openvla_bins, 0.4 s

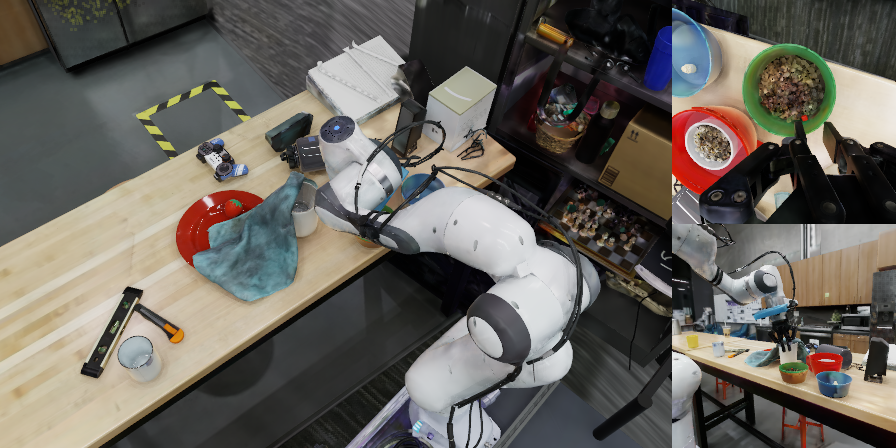R 54 -32 1389, 15 43 89, -60 76 -27, 24. Camera 1246, 0 -57 -82

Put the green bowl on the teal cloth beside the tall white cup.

127 144 139 130 129 128 70
